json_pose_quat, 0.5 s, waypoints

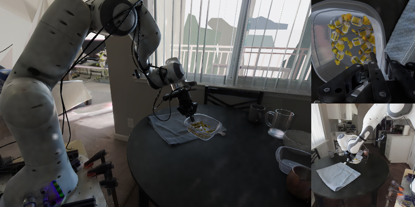R 665 22 132, 11 -45 -89, -18 87 -46, 16. Camera 62 -544 570, 50 77 -39, 84 -54 1
{"arm": {"position": [0.665, 0.022, 0.132], "rotation": [0.030, -0.103, 0.965, -0.237], "gripper": 0.016}}

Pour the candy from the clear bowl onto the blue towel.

{"arm": {"position": [0.695, 0.131, 0.160], "rotation": [0.007, 0.017, 0.996, -0.092], "gripper": 0.000}}
